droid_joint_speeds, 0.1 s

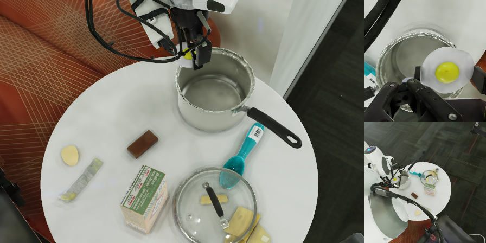R joints -6 35 -14 -97 10 132 -8, 652 -209 167, 3 0 -100, 30 95 0, 70. Camera 253 -644 875, 34 39 -86, 75 -66 0

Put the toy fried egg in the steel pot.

[-0.08, 0.17, 0.03, 0.23, -0.01, -0.06, -0.07, 0.66]
